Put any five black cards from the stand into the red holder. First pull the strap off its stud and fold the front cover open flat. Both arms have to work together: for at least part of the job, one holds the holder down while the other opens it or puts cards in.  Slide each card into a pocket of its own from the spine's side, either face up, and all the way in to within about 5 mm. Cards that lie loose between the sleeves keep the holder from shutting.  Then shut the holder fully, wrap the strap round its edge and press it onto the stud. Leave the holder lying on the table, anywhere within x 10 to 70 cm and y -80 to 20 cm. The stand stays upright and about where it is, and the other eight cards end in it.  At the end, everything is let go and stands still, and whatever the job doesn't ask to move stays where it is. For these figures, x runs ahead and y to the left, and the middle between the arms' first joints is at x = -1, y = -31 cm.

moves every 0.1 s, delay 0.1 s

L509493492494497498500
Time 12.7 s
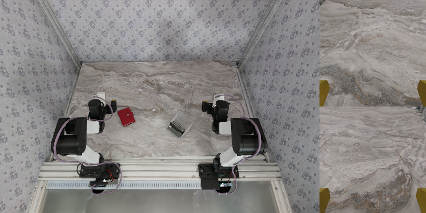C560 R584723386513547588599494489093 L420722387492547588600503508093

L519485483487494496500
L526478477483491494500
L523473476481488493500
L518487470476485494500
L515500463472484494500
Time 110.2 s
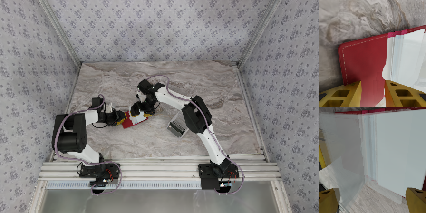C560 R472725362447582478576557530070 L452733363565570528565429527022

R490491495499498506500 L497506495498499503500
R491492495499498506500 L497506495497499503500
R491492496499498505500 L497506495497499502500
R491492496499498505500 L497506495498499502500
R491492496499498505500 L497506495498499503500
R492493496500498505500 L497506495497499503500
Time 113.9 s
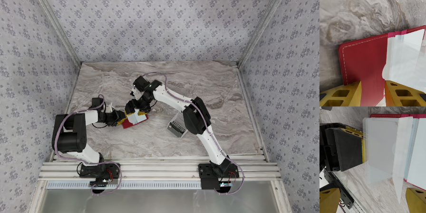C560 R466716360443579477572562532070 L452733363565570528565429527022

R503504499 L497506495498499503500
R501502498 L497506495497499503500
L497506495497499503500
L497506495497499503500
L497506495498499503500
L497497495497499503500
L497489495497498502500
R495500499 L496483495498498502500
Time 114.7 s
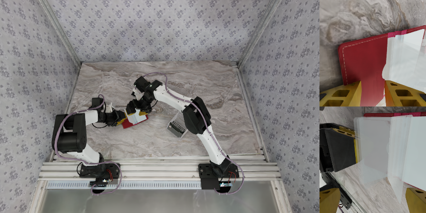C560 R467717361443579477573561531070 L452733363565571528565429527022

R490501498498500502500 L494478496498499502500
R484500499498500503495 L491476496
R479496500499500505495 L489476497
R474490501501499507495 L476480493
R473486502502499508495 L468482488
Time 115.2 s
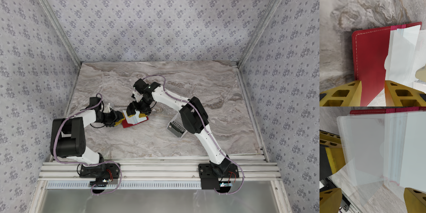C560 R466723360445579474575561528066 L449730360563573527566432532022

R472484503502499509495 L463483485503502500500
R470487504502499509495 L479482488504504499500
R467490504502499509495 L494481494505506498500
R466494503502499508495 L503481499505506497500
R465496501503499508495 L504481502505504497500
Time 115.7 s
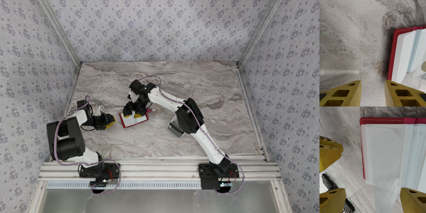C560 R458725360443577472573563527056 L437730355560575526568434534022

R468498500503500507495 L504482504505503497500
R471498501503500507495 L504482505504502497500
R476494503504500507495 L503485505504502497500
R482493504504500506495 L503490502502501498500
R492482503503500505500 L502496499
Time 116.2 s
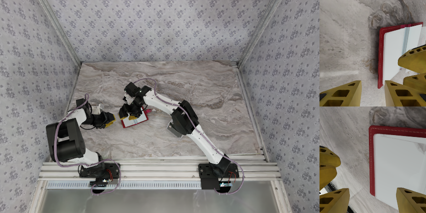C560 R452728359442576472572564527049 L438726356562573528567432529022

R500472503503500505500
R514470506503499505500
R527469508503499505500
R533468510504499505500
R524468513505500506500
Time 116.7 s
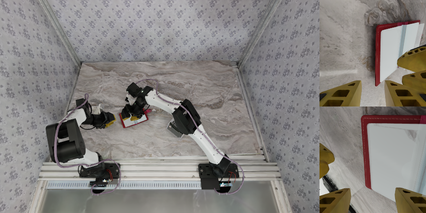C560 R458728358443577470573564525047 L439726356563573527566431529022

R517466512507499508500 L507499505500500500528
R512463508507497509500 L512498507500500500528
R510462507508497510500 L515497510501499500515
R506460508508496510500 L513496512
R505461510508497510500 L509496513502497501500
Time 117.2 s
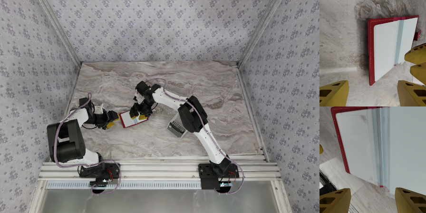C560 R468728360445577469575562523047 L443725356565572525566431529050

R503463510508498510500 L506498512501497501500
R504465507507498509500 L505499511501497502500
R503465506507498509500 L504499512502497502500
R502464508507497509500 L505499513502497502500
R501465508507498509500 L503499513502497503500
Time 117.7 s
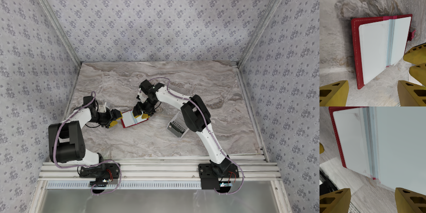C560 R472727361444577470574563524047 L447724357566572524565430529050

R499465507507498508500 L500499511502497503500
R497465505507498508500 L497500510502496503500
R496466504507498508500 L495501509503497503500
R496466505507498508500 L496501509503497503500
R496466504507498508500 L496501508503497503500
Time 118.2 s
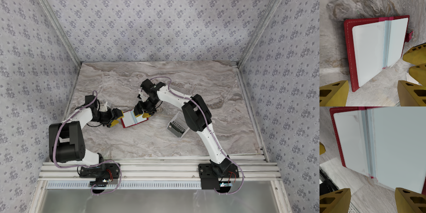C560 R473726362443577470573564524047 L448724358565572525565430530050

R496470504506498507500 L496501507502498503500
R497479503504499505500 L498501504
R498491503502499503500 L499502501
R498500503
R498501502
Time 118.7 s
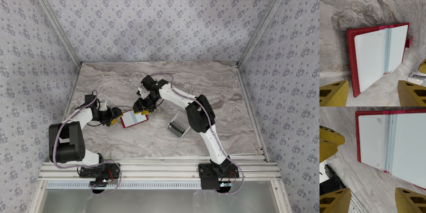C560 R472718363439574473569567529047 L447724360563573528566431530050

R498501502
R498502502
R498501502
R498501502
R498501502
R499503501
R500504500
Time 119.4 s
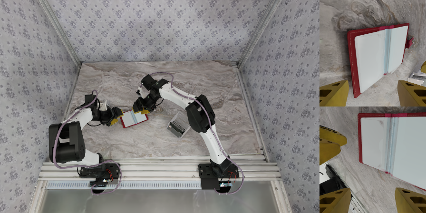C560 R472717363438574474568567530047 L447724360563573528567431529050

R500505500
R500505500
R503509501502501493518 L505509500499500500495
R507513501505501487518 L510518502499501500495
R511517502507501481510 L509520502499501500495
R515522500508501476500 L504522499498499500495
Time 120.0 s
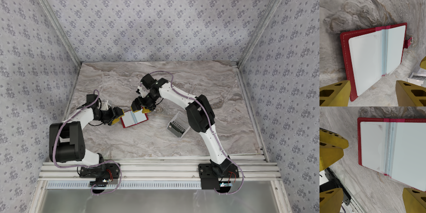C560 R472716365440576477570565531064 L449725361563572528567431527046

R517525497508501474500 L499518499498498500495
R520527496508501472500 L498516499499498500495
R518528496507501475500 L498516498498499500495
R515527497506501478500 L498516496498499500495
R513526496504501482500 L498515496498499500495
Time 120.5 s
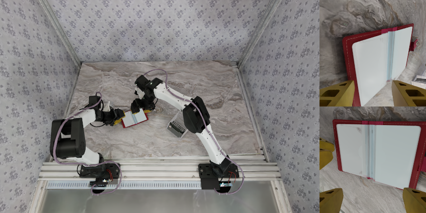C560 R473721366458589485581545537064 L450729362563572528567431527037

R511521496503502485500 L498514495497499500495
R509518496502502488500 L498515496497499500495
R506515496501502491500 L498517495497499500495
R505513496501502492500 L499515495497499500495
R506511496500502493500 L499516495497499500495
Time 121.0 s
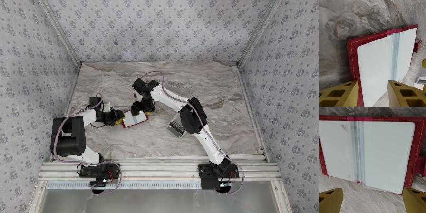C560 R474726365465593487585537539064 L450731362563572528567431527027

R506510497500502493500 L499516496498499500495
R506509497500502493500 L498515495
R506509497500502493500 L498513494
R507509496500502493500 L498510495
R506508496500502494500 L499510495
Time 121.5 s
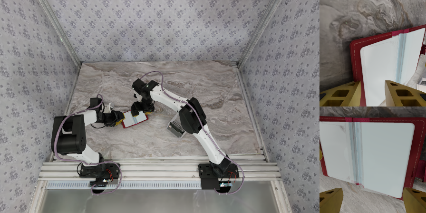C560 R474727365468594488586535538064 L450733362563572528567431527023

R505506497500501496500 L499510495497500500500
R504504498 L499508495497500500500
R503504499 L499507495
R503503498 L500507495
R502503498 L500507495
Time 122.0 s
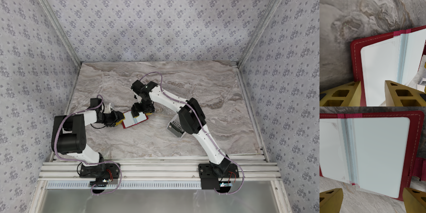C560 R475728365470595489587532538064 L450733362564572528567430527023

R502503498 L499507495
R501502498 L499507495
R501502499 L499507495
L499507495
L499507495
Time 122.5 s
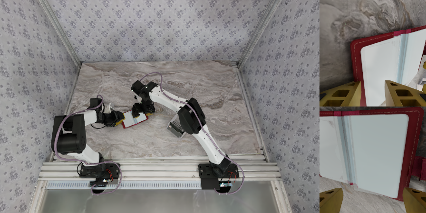C560 R476728365471595488587531537064 L450733362564572528567430527023

L500507495
L500507495
L499507495
R500497499497500508506 L499507495
R500496498493500515506 L499507495
R498490499491499522500 L499507495
R496482503491499528500 L499508495497500502500
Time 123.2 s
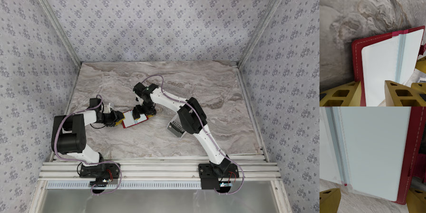C560 R477731363464592483585539535069 L450733362565570529565429527022

R495488502493498522500 L498507495497500502500
R494492501496498516500 L498506495497500502500
R493496501499498510500 L498506495497500502500
R494498501501498507500 L499506495497500502500
R494499501502498505500 L499506495497500502500
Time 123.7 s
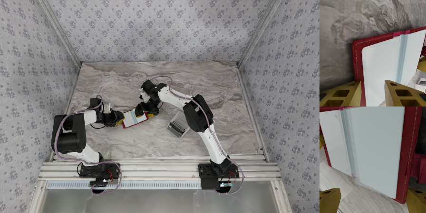C560 R478729363450584477579555529069 L450733362565570529565429527022

R494499501502498505500 L499506495497500502500
R494499501502498505500 L499506495497500502500
R494499501502498505500 L499506495497500502500
R494499501502498504500 L499506495497500502500
R494499501502498504500 L499506495497500502500
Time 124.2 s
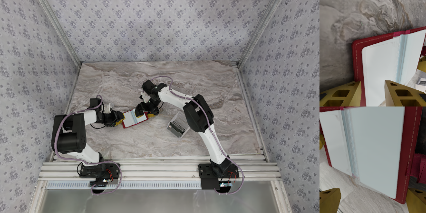C560 R478729363450583477578555529069 L450733362565570529565429527022

R494499501502498504500 L499506495497500502500
R494499501502498504500 L499506495497500502500
R494499501502498504500 L499506495497500502500
R494499501502498504500 L499506495497500502500
R494499501502498504500 L499506495497500502500
R495499501502498504500 L499506495497500502500
R494499501502498504500 L499506495497500502500
R493499501502498504500 L499506495497500502500
R492499500502498504500 L499506495497500502500
R490499499502498504500 L499506495497500502500
R489499499502498504500 L499506495497500502500
R488498498502498504500 L499506495497500502500
R488497498502498504500 L499506495497500502500
R487496498502498504500 L499506495497500502500
R486495498502498504500 L499506495497500502500
R485494497502498504500 L499506495497500502500
R484493496502498504500 L499506495497500502500
R482492496501498505500 L499506495497500502500
R481490495501498506500 L499506495497500502500
R480487495500498506500 L499506495497500502500
R485485497499499506500 L499506495497500502500
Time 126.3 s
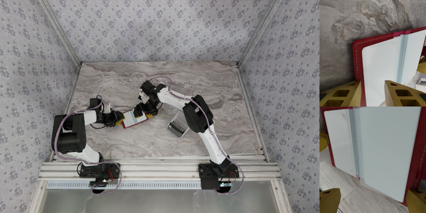C560 R475729363449583478577556532069 L450733362565571529565429527022

R485481497498499507500 L499506495497500502500
R484477497498499508500 L499506495497500502500
R483474496498499508500 L499506495497500502500
R482470496498499507500 L499506495497500502500
R482468496499500507500 L499506495497500502500
R485469498499500505500 L499506495497500502500
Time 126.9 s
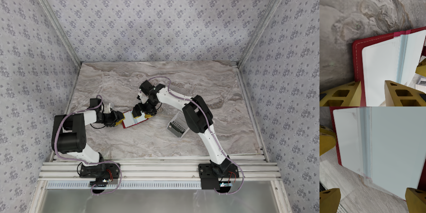C560 R472726362446581477574559532069 L450733362565571529565429527022

R487473497498501504500 L499506495497500502500
R486471497498501505500 L499506495497500502500
R485476495497501505500 L499506495497500502500
R484479493497501505500 L499506495497500502500
R482481495498501505500 L499506495497500502500
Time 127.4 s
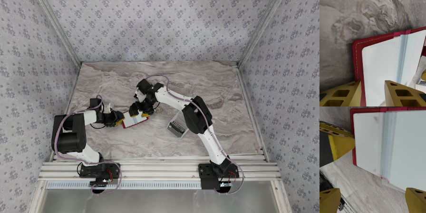C560 R469722360444579476573561531069 L450733362565570529565429527022

R482484498498501504500 L499506495497500502500
R482485501499501504500 L499506495497500502500
R483487502499501504495 L499506495497500502500
R485489502499501503495 L499506495497500502500
R484489502499500503495 L499506495497500502500
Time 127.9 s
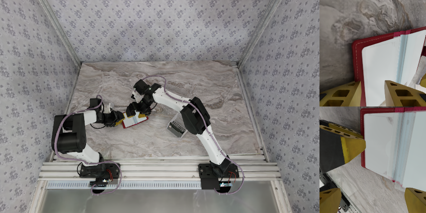C560 R465722359443578475572562531066 L450733362565570529565429527022

R484489503499500503495 L499506495497500502500
R488489501499500502495 L499506495497500502500
R493489499 L499506495497500502500
R496488499 L499506495497500502500
R496488499 L499506495497500502500
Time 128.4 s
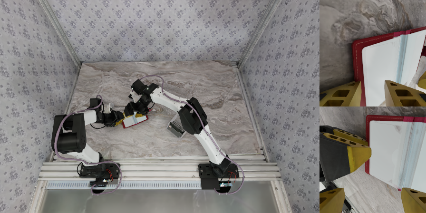C560 R462722360442578475571563532060 L450733362565570529565429527022

R495488500 L499506495497500502500
R496490499 L499506495497500502500
R498494499 L499506495497500502500
R500499498 L499506495497500502500
L499506495497500502500
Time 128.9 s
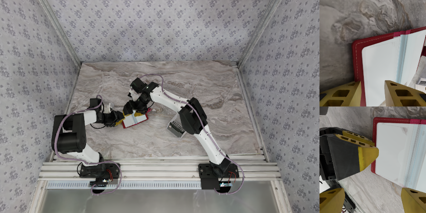C560 R461719360441577475571564531060 L450733362565570529565429527022

L499506495497500502500
L499506495497500502500
L499506495497500502500
L499506495497500502500
R509500503503500494500 L499506495497500502500
R520501505506501488500 L499506495497500502500
R529502508509501482516 L499506495497500502500
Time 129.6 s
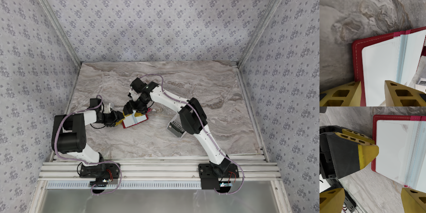C560 R461719360442578475572563530060 L450733362565570529565429527022

R536504509511500478516 L499506494497500502500
R535508510511500479509 L499506495497500502500
R532515510509499482500 L499506494497500502500
R528521509507499485500 L499506495497500502500
R522518508506499488500 L499506495497500502500
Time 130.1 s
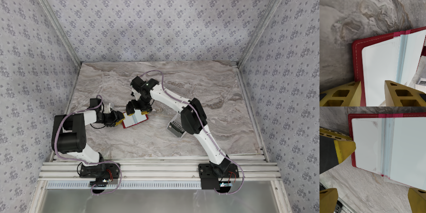C560 R469719362457588482582547534075 L450733362565570529565429527022

R517519507505499491500 L499506495497500502500
R514521505503499493500 L499506495497500502500
R513522503502499494500 L499506495497500502500
R512523503502499494500 L499506495497500502500
R510520504503499495500 L499506495497500502500
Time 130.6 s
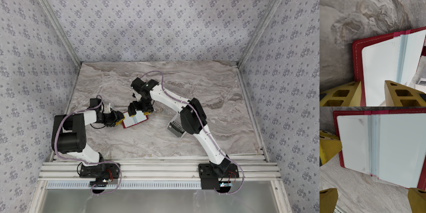C560 R472722362462591483584542535075 L450733362565570529565429527022

R507519506504500496500 L499506495497500502500
R505519505504499497500 L499506494497500502500
R504517505504499497500 L499506494497500502500
R505514505503499497500 L499506494497500502500
R505513504503499497500 L499506495497500502500
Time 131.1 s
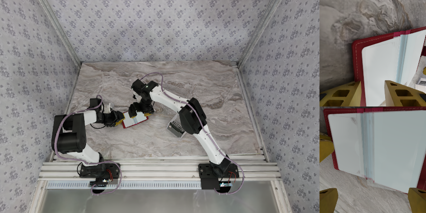C560 R472725362463591483584541535075 L450733362565570529565429527022

R506511504503499497500 L499506495497500502500
R505510504503499497500 L499506494497500502500
R505510504503499497500 L499506494497500502500
R505509503503500497500 L499506494497500502500
R505507502502500497500 L499506494497500502500
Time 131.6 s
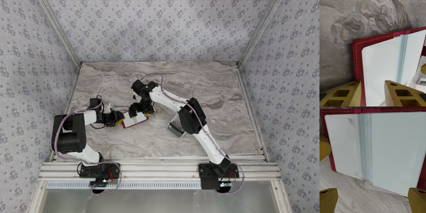C560 R473727363464592484585540535075 L450733362565570529565429527022

R503504502 L499506494497500502500
L499506494497500502500
L499506495497500502500
L499506494497500502500
L499506494497500502500
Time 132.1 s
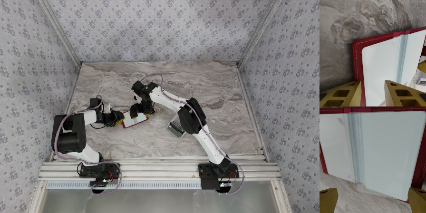C560 R474729363466593485586537536075 L450733362565570529565429527022

L498506495497500502500
L499506495497500502500
R499498500 L499506494497500502500
R499498500 L499506495497500502500
R499498500 L499506494497500502500
R499498500 L499506495497500502500
R498500500 L499506495497500502500
R498502500 L498506495497500502500
R497504500 L498506495497500502500
R497505500 L499506494497500502500
R498506500 L499506494497500502500
R500506500 L499506495497500502500
R499505499 L498506494497500502500
R499506498 L498506494497500502500
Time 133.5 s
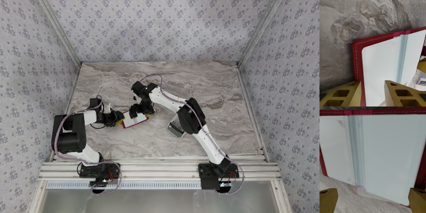C560 R473729363465593485585538536075 L450733362565570529565429527022

R498506497 L499506494497500502500
R497506496 L499506495497500502500
R497505496 L499506494497500502500
R496503497 L499506494497500502500
R496503497 L499506494497500502500
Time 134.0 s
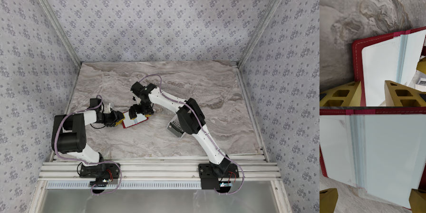C560 R472730363466593485585537537075 L450733362565570529565429527022

R497503498 L499506494497500502500
R498503498 L498506494497500502500
R499503499 L499506494497500502500
R499503499 L499506494497500502500
R499503499 L499506494497500502500
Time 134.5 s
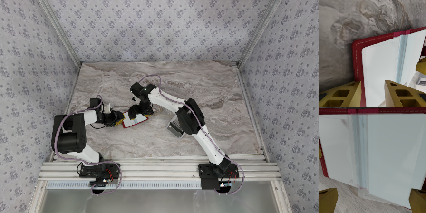C560 R471730363466593486585537537075 L450733362565570529565429527022

R499503499 L499506494497500502500
R499503499 L499506494497500502500
R500503499 L499506494497500502500
R500503499 L499506494497500502500
R500503499 L499506494497500502500
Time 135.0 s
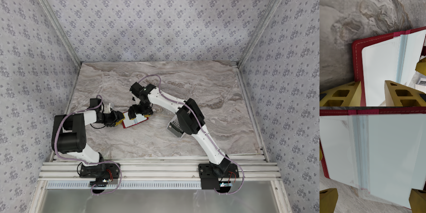C560 R471730363466593486585537536075 L450733362565570529565429527022

R501503499 L499506495497500502500
R500502499 L498506495497500502500
R499502499 L499506494497500502500
R497501499 L499506494497500502500
R495500498 L499506494497500502500
R494500498 L499506494497500502500
R493500497 L499506495497500502500
R492499496 L499506494497500502500
R493499496 L499506495497500502500
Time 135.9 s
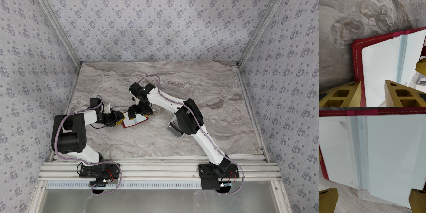C560 R471730363467593486587536535075 L450733362565570529565429527022

R493499497 L499506494497500502500
R493499497 L499506494497500502500
R493499496500499503500 L498506494497500502500
R493499496500499503500 L499506494497500502500
R493499497500499503500 L499506495497500502500
R493499497500499503500 L499506494497500502500
R493499497500499503500 L499506494497500502500
R493499497500499503500 L499506494497500502500
R493499497500499503500 L499506494497500502500
R493499497500499503500 L499506495497500502500
R493499497500499503500 L499506494497500502500
R493499497500499503500 L498506494497500502500
R494496497500499503500 L499506495497500502500
R496494498500499503500 L499506494497500502500
R495490498499499505500 L499506494497500502500
R495485497498499507500 L499506494497500502500
R494481497497499509500 L499506494497500502500
R493476496496499512500 L499506494497500502500
R491472495494499515500 L499506494497500502500
R490467494494498518500 L499506494497500502500
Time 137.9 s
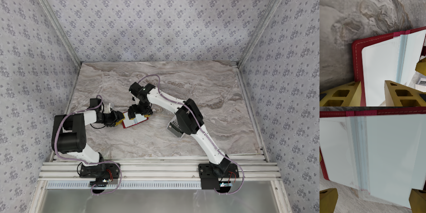C560 R471730363466593485587537534075 L450733362565570529565429527022

R487464493493498520500 L499506494497500502500
R484461491493498522500 L499506494497500502500
R481459490494497522500 L499506494497500502500
R478458489494497523500 L499506494497500502500
R474458488495497522495 L499506494497500502500
